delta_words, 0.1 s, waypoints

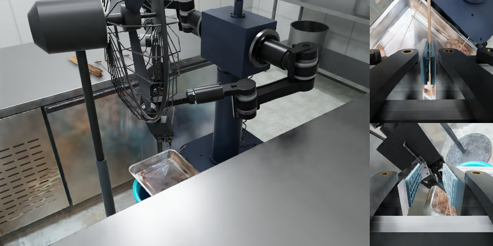R -124 781 1276, 5 61 -79, -66 61 43, 28. L -77 954 1212, 20 92 33, 97 -13 -23, 1. Camera 1522, 0 56 83, 100 0 0

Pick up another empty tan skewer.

R right 1 tipaway 1 open 2 L left 1 up 18 near 5 tipnear 1 cw 1 tipleft 1 close 1
